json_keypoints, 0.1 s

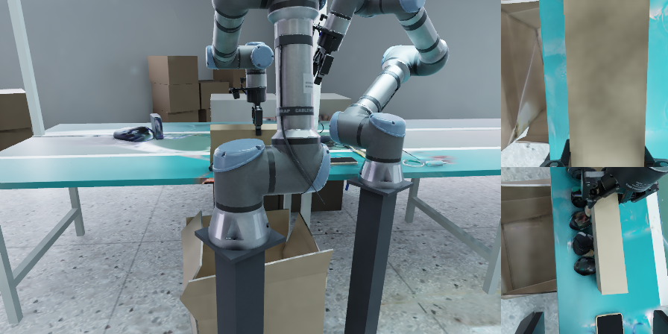R 221 -178 347, 35 9 -93, 78 -58 24, 87. L 395 -71 147, -8 1 -100, 84 -54 -7, 50. Camera -607 744 432, 75 -58 -31, -61 -79 1
{"right": {"points": [179.1, -188.3, 459.0, 179.4, -146.7, 334.4, 262.7, -209.0, 359.7]}, "left": {"points": [404.6, -72.1, 266.6, 424.7, -89.8, 144.5, 366.1, -51.8, 149.4]}}

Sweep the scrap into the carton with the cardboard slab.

{"right": {"points": [179.1, -188.3, 459.0, 179.2, -146.5, 334.3, 262.9, -209.1, 359.8]}, "left": {"points": [386.4, -59.6, 266.6, 388.9, -65.9, 146.0, 365.6, -50.8, 147.9]}}
